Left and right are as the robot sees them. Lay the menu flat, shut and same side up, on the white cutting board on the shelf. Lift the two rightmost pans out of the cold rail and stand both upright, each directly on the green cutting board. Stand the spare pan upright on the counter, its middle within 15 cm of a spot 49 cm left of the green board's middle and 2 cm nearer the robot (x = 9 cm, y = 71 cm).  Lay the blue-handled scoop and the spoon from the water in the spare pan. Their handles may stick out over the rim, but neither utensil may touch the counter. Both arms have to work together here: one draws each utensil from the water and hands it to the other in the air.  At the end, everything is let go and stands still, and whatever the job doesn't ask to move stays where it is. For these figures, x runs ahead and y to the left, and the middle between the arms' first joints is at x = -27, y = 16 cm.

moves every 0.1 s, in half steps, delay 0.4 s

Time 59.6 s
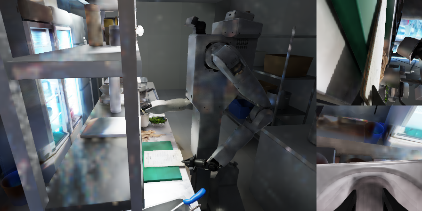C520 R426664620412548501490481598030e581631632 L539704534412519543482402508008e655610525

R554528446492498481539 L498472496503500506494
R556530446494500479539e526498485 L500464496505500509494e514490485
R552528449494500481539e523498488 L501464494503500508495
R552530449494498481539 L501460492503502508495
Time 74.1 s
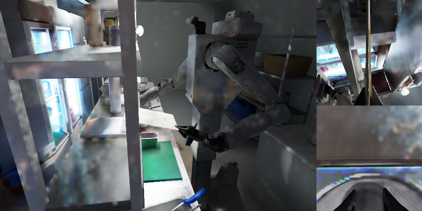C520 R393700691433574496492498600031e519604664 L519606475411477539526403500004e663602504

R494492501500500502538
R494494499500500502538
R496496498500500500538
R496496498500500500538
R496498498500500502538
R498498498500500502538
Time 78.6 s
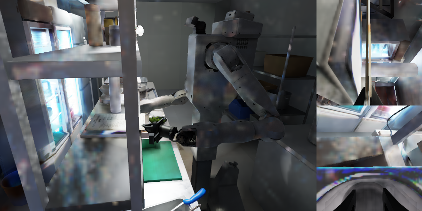C520 R409667663436545562535444576031e549625646 L478600465410497543502400499004e633606465

R508484497508500501538e514508465
R509492491504502500538
R504498482502498500538
R503496492504500500538
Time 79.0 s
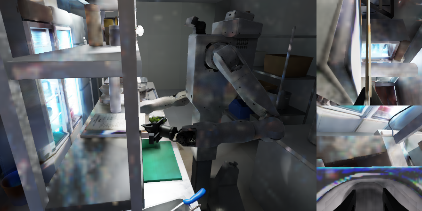C520 R410667658435545562533444576031e551626641 L478600465410497543502400499004e633606465

R500492502504500500538
R499492506504502500538
R499492506504502500538
R499490506504502502538
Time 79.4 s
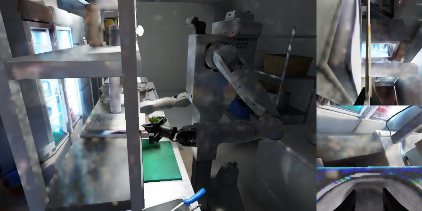C520 R411667656435544562533443575031e553627638 L478600465410497543502400499004e633606465

R500494504502500502538
R498496500502500500538
R500498500500500500538
R500500500500500500538
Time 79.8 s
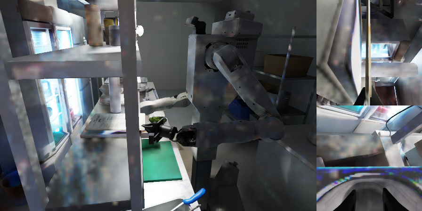C520 R412666657436544563534442574031e553627637 L478600465410497543502400499004e633606465

R500500500500500500538
R503498470498496504538 L500508500498500500496
R509496441493494505538 L500516498498500498496
R508498449496496504538 L500514498
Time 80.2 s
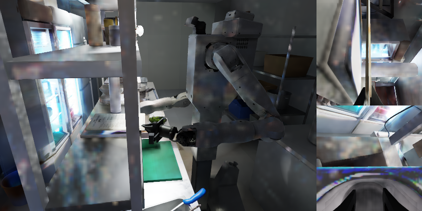C520 R411666657435543563534442574031e553627637 L478600465410497543502400499004e633606465

R509504437494494503538e519508454 L502514500500502498496
R509500433491492505538e524508448 L502514502498502498496
R513498433491494505538 L500518502
R513504421489492505538 L500512502
R513502421491492505538 L500506500
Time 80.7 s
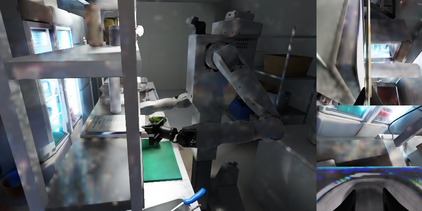C520 R412664649432542560533445576031e555628634 L478602464410499543502400500004e633606465

R512498429491492505538
R512500427491492505538e523502458 L502504500500500498524
R512500425489492505538e521502456 L502506500500500498524
R514502425490494503538 L502508500500500498519
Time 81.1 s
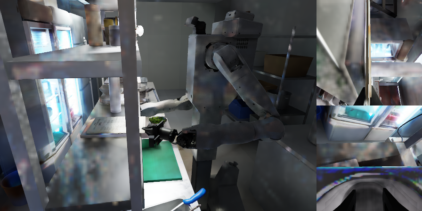C520 R414664636428543555532450581031e559629626 L478604465410499543501400501004e633606465

R515502423490492503538 L502508498
R513500423489492505538 L502508498
R512502429489492505538 L504508498
R514504425488492503538 L511510495
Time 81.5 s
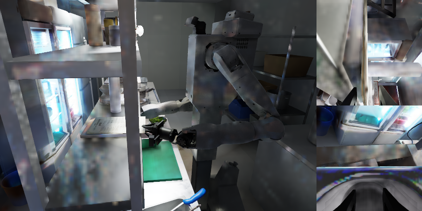C520 R416663623424543549530456585031e563629620 L478603465410499543502400500026e633606465

R517504421486492500538 L517510494
R515502423488492501538 L519510492
R515502421488490501538e509500489 L521510490498500498515
R517504419486490500538e509500493 L525506489498500498515
